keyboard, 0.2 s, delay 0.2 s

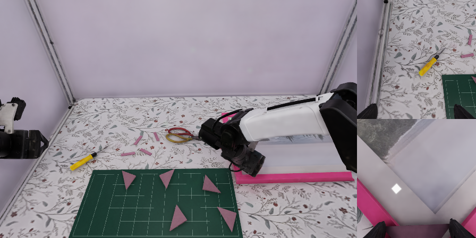R 188 592 495, 39 81 44, 72 3 -69, 70. L -410 429 435, 4 72 70, 100 -1 -5, 84. Camera 635, -3 64 77, 100 5 0

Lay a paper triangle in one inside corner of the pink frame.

R> x4
